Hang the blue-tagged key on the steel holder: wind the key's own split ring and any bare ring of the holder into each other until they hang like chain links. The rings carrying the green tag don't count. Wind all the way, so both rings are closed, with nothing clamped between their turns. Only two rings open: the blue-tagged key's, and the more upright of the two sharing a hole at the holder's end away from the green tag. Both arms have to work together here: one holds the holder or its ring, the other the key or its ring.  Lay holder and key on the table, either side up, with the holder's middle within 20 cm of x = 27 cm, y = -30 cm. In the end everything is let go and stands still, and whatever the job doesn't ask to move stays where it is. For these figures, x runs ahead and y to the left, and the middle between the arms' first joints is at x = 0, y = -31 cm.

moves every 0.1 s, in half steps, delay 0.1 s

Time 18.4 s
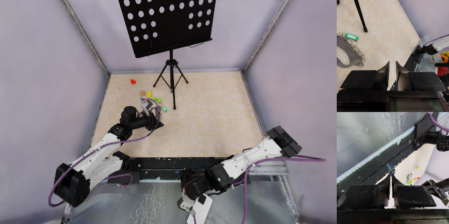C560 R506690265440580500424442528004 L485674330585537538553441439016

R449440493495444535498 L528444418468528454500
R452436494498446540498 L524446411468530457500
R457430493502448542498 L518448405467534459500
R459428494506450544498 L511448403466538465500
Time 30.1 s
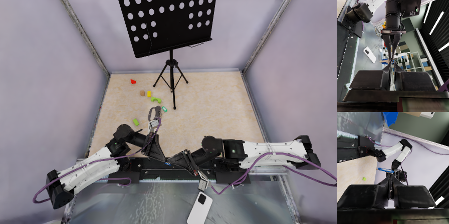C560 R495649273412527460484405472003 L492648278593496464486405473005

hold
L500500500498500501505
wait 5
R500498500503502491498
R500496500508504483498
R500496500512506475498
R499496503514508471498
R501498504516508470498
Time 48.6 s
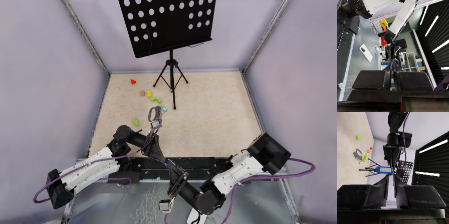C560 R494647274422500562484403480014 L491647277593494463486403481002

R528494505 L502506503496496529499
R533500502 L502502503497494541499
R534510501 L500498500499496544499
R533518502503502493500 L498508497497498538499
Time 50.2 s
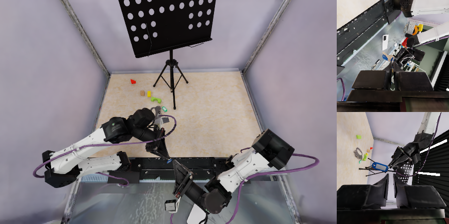C560 R499647274421499562486403480014 L494649280571565473563424486002

L481494479490500536499
L481492479490500521499
L481490476488500511499
L486484476488502503499
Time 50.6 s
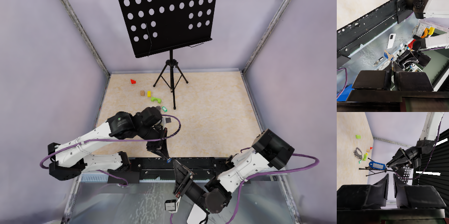C560 R499646274421499562486403481014 L493650281561575475574435486002

L491480477488502501499
L494478477489502498499
L495478479491504497499
L498482482491504497499
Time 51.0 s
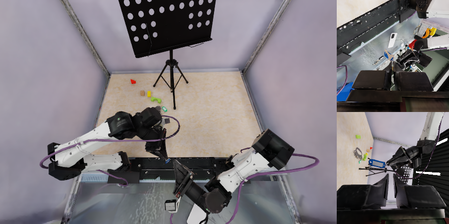C560 R499646274421499562486403481014 L492650280560576474575436487002

L498486487492504496499
L499492491495502496499
L499496496
hold
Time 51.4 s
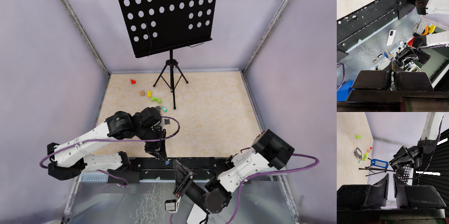C560 R499646274421499562486403481014 L492648278560574470575434489002

hold
hold
hold
hold
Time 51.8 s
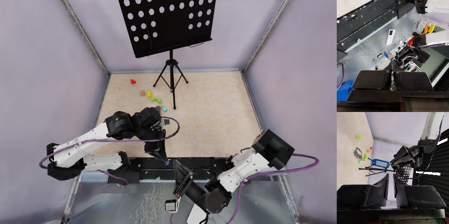C560 R499646274421499562486403481014 L492648277561573470574434489002

L501504502
L501504502
L501504502
L501504502
R501500502 L501504502501500487499
R501500504 L501504502502502474499
R503500508 L501504502503504462499
R504498509 L505498504503504454499
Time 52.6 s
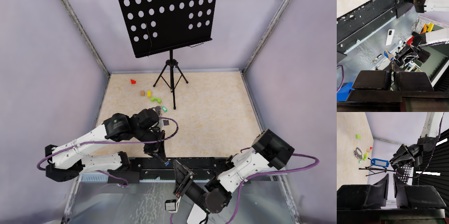C560 R499647274421499562486403480014 L490649276566569470569429488002

R505494511 L510494508504506449499
R505492511 L513492505504508446499
R502492511 L513490505506510445499
R501494509 L513488505506510445499
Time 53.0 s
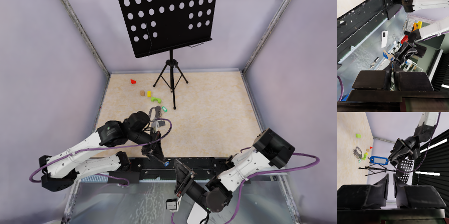C560 R500646275421499562486403480014 L490650277579553470552415489002

R499496506 L513486505508510444499
R499496506 L513484505508510444499
R499496506 L512482504505510443499
R499496506 L511480505505508443499
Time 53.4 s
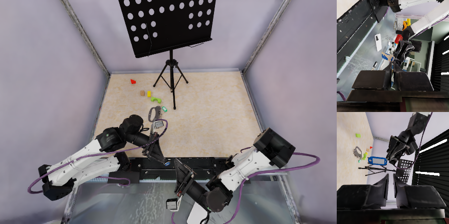C560 R500646275421499561485403480014 L491651277589533468530406486002

R498496504 L509480506505508443499
L509476506505508443499
R496498505 L506474505508508444499
R493500507 L506472505508506444499
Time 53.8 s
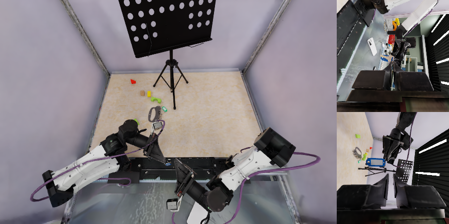C560 R500646275420499561486403480014 L492652277593512465507401486002

R491500511 L503470505508504456499
R488500511 L501468504507502468499
R491498508 L500466507508500480499
R493498505 L501480509505498487499
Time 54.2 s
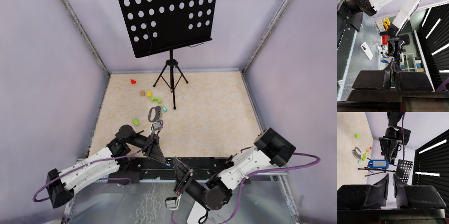C560 R499646276421499561485403480014 L491649276593496462489402483002

R496498501 L502494511501496494499
R496498501 L505500511
R497496502 L505506511
R497498502 L505508507
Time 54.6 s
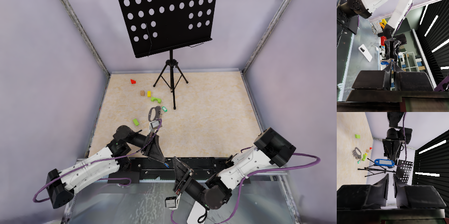C560 R498646276420499560485403479014 L491647276592493462486403482002

R497496502 L503508505
R497496499 L501504502
R497496499
R499496498
